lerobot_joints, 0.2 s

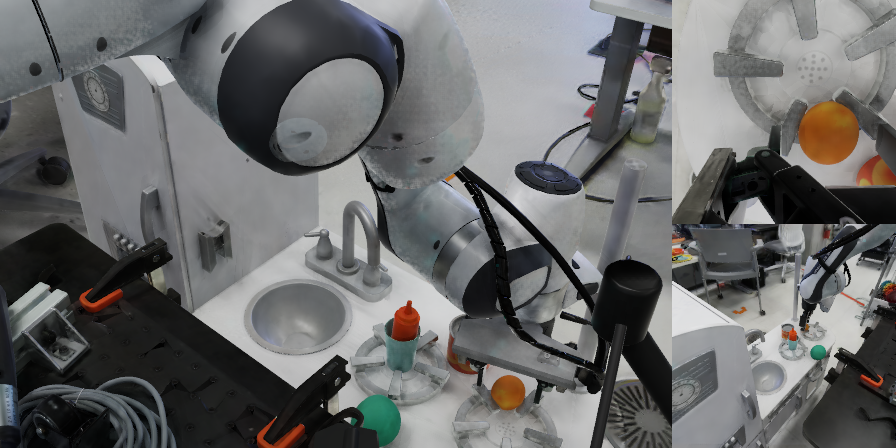R joints -16 82 3 -72 -4 156 -32, 655 -146 41, 6 2 -100, -35 94 -1, 71. Camera 20 -437 809, 58 55 -60, 69 -72 0
{"j1.pos": -15.6, "j2.pos": 81.8, "j3.pos": 2.8, "j4.pos": -71.6, "j5.pos": -3.5, "j6.pos": 156.3, "j7.pos": -32.4, "grip.pos": 81}

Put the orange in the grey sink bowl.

{"j1.pos": -15.4, "j2.pos": 81.3, "j3.pos": 2.6, "j4.pos": -72.5, "j5.pos": -3.5, "j6.pos": 156.6, "j7.pos": -32.2, "grip.pos": 80}
